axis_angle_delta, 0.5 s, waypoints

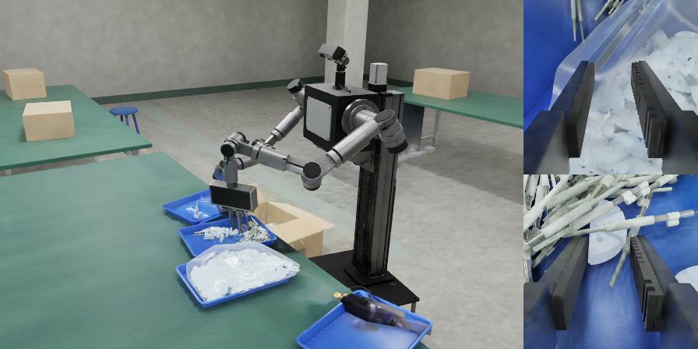R 430 79 17, -6 77 -64, 100 8 0, 23. L 516 243 118, -11 -12 -99, -72 70 -1, 20. Camera 942 1677 864, -32 -88 -34, -94 34 0

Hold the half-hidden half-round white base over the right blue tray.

right position: -0.2 0.1 0.1; rotation: 0.63 -0.05 -0.77 0.3; gripper: 0.0
left position: 0.0 0.0 0.0; gripper: 2.0
